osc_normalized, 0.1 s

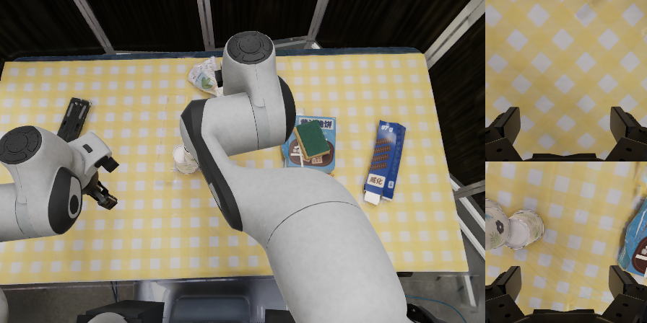R 522 -76 233, -1 2 -100, 32 -95 -2, 76. L 369 263 173, 0 0 -100, -66 -76 0, 76. Camera 209 -91 1012, 29 2 -96, 6 -100 0

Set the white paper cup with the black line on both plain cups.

[0.000, 0.000, 0.000, -0.002, 0.000, 0.003, -0.79, 0.000, 0.000, 0.000, 0.000, 0.000, 0.000, -0.80]
